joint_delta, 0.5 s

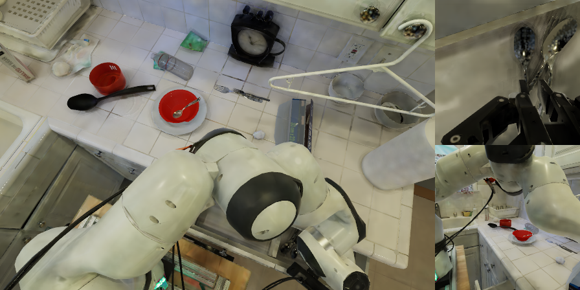R joints -22 65 -38 -108 88 133 -104, 287 -466 -145, 24 11 -97, 23 96 17, 18. Camera 166 -173 811, 35 15 -93, 40 -92 0

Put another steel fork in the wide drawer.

R528442446453416449585500
